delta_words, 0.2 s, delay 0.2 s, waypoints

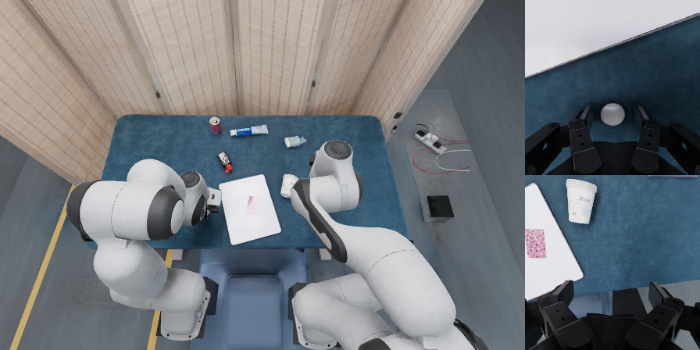R 199 917 367, 0 100 0, 99 0 -17, 85. L -228 1153 390, 0 100 -1, -8 -1 -100, 50. Camera 1174, 1 90 44, 100 -2 0

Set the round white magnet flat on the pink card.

R tipaway 0 open 1 L up 1 away 2 tipaway 0
